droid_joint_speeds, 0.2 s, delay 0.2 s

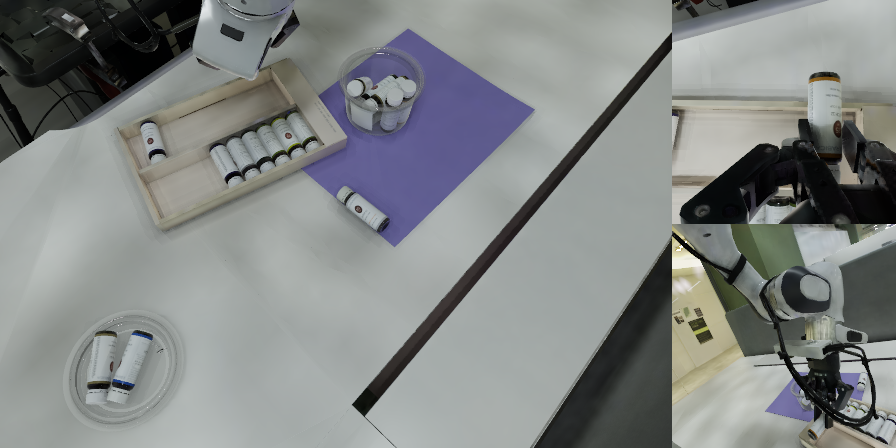R joints -13 30 -7 -121 3 124 -5, 410 -153 95, -45 14 -88, 31 95 -1, 23. Camera 834 -432 558, -30 34 -89, 74 67 0

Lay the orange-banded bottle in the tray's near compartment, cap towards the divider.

[-0.02, 0.06, 0.00, 0.01, 0.00, 0.05, -0.02, 1.00]
